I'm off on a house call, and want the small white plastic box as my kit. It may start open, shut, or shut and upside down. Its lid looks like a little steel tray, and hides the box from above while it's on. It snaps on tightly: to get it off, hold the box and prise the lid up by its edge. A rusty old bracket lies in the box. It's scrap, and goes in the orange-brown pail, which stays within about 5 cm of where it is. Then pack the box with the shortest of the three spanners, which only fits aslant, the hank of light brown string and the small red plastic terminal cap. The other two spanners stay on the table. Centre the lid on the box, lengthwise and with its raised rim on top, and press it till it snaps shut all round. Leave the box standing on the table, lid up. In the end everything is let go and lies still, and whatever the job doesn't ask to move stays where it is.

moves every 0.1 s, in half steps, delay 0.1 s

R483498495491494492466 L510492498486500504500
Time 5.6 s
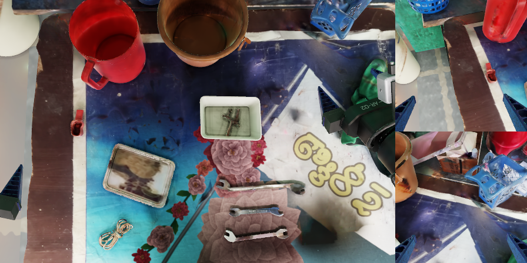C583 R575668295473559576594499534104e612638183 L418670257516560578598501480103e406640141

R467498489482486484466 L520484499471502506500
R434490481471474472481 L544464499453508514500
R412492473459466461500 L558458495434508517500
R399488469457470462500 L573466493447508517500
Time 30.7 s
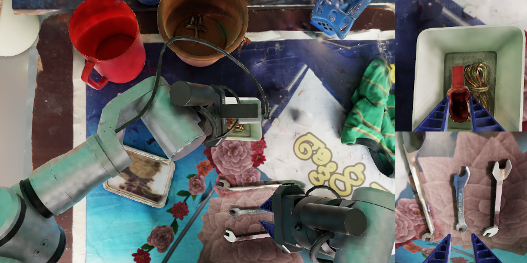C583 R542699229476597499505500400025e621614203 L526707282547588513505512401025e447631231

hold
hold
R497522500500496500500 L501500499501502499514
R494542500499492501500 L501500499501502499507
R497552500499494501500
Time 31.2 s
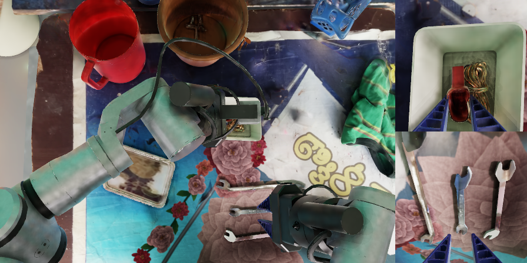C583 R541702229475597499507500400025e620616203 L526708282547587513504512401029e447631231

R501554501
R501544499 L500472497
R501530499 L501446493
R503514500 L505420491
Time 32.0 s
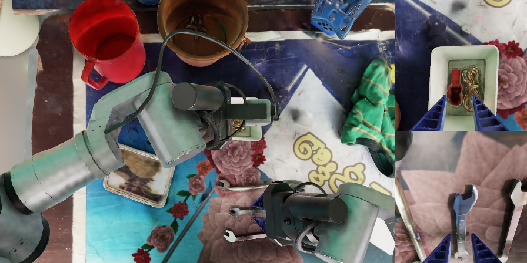C583 R541712229475597498509500400025e618623202 L527692279547587513504512401031e442626233

L497504500
hold
hold
hold
R501502501499500499475 L487500499496488502500
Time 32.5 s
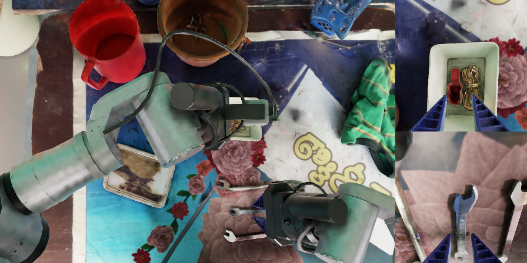C583 R541712229475597498509500400025e618623202 L526693279547587513504512401031e442626233

R503502500499500499475 L477498496490476505500
R504502501501500499489 L457494491482460511500
R504502501501500499492 L444490488477444514500
R503502500500500500492 L439484491475440516500
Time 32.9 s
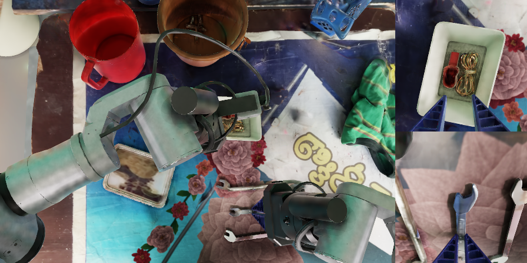C583 R540712229475597498509500400009e618623203 L519693278538591514529502404031e440625233

R503502500499500499492 L443486489475440516500
R503492500 L441486491477438514500
R504482501 L440486490475438516500
R499454510500502500492 L441486491477442514500
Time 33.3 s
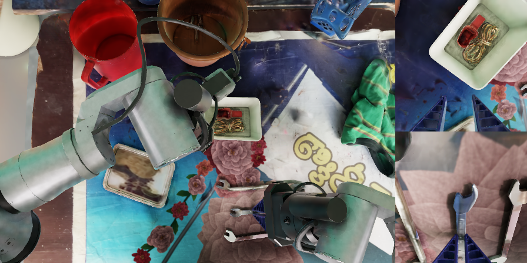C583 R541712229475597497509499400009e618622203 L506691275521597510569492428031e439623234

R494432522503504500492 L447488493478446513500
R481440564503528500492 L461492495485462508500
R472456595503552500492 L477494499490476505500
R467466613503558500492 L490496499495490503500
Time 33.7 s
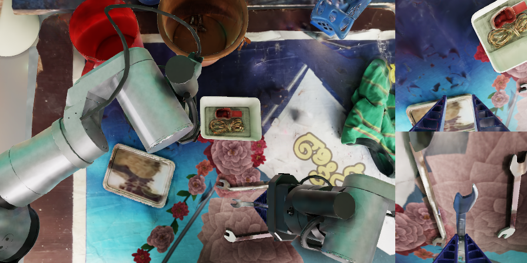C583 R539701236476597501492499400009e617620207 L497689273511599502590491457031e439621235

R469468614503558500492 L496496502
R466468620503544500492e444540552
R464468623501528501492e434534562 Le492482506
R463472617501510501492 Le492480506
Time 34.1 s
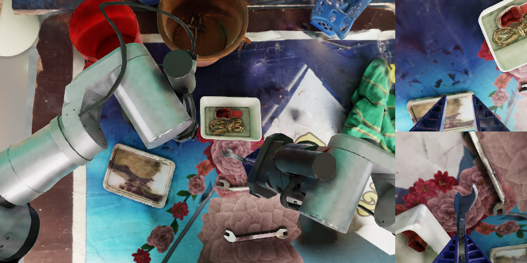C583 R532696260478597510458499409009e607627217 L496689273511599500591490460031e439621235

R466476608501496499492 L497498503
R475482577
R485488548500498500492
R494496519
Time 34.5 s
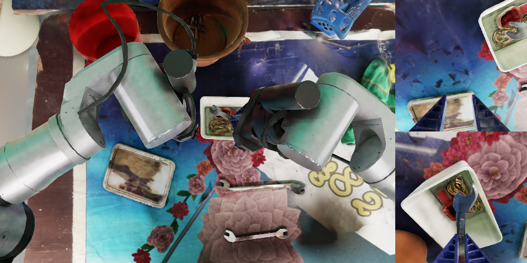C583 R526692278479597510457500410009e596627228 L496688274510599501591491459031e439619236

R498496506
hold
hold
hold
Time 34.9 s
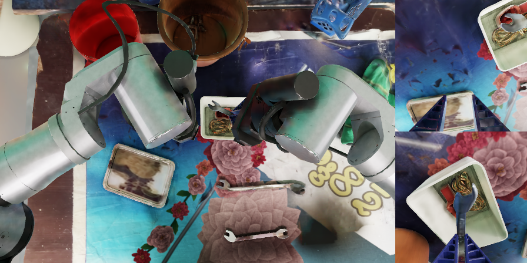C583 R526692280479597510458500409009e595627229 L496688273510599501591491459031e439619236

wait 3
R499518499500502503492
R497538495
R500558494
R500564500
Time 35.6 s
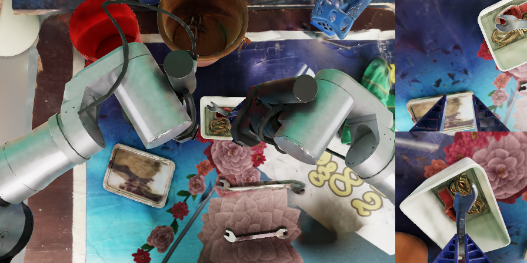C583 R525696280477597511457500410009e595629228 L496688273510599501591491459031e439618236

R503550500
R501534499
R500516500
R501508499
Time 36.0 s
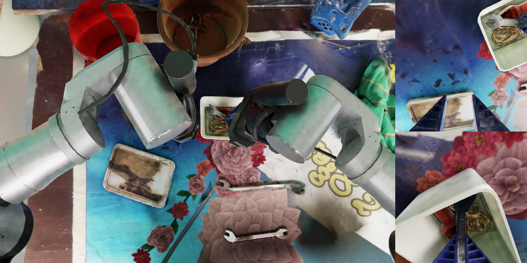C583 R525705280477597510457500410009e593632227 L496688273510599501591491459031e439618236

hold
hold
R501502499500500500514 L491498492499484499526
R501502499500500500511 L481494486496466499527
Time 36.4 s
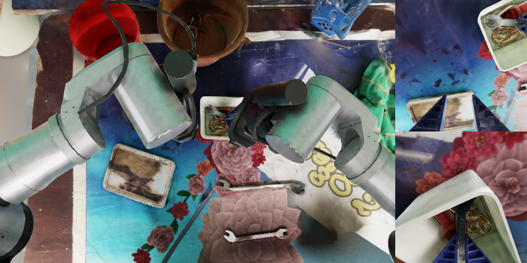C583 R525705280477597510457499410010e593633227 L496688273511599501592491462037e438619236

R500500500500500500507 L464490471492444501515
L455486463489428501500
R501476499 L447496461487424499500
R501452496 L441504461489424498500e425502471
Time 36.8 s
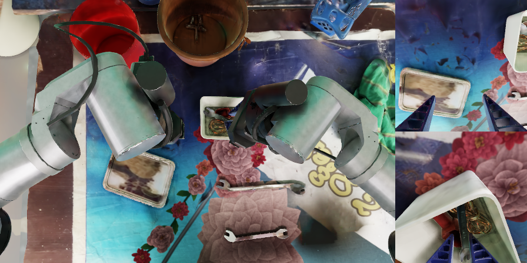C583 R525705279477597510457499410019e593632227 L488686268510599500599490507057e429620233

R489436485501498499500 L437516463489424498500e423500464
R478434470 L434526469489426501500
R446464431500492497500 L431538466487424499500
R423496403500486494500 L426544472490424499500
